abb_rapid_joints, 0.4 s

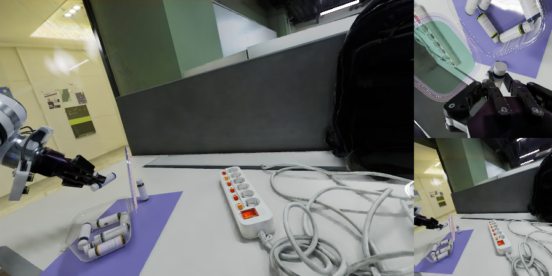R joints 31 23 16 -130 -74 127 92, 456 280 127, 56 -43 -71, -6 83 -55, 22. Camera 150 -324 323, 82 52 -23, 48 -85 -22
MoveAbsJ [30.6,22.7,16.3,-129.6,-74.5,127.4,91.6], vmax, fine, tool0;
g_MoveTo 22.5;

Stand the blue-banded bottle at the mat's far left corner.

MoveAbsJ [28.9,22.4,17.8,-129.9,-74.7,127.7,62.5], vmax, fine, tool0;
g_MoveTo 0.2;
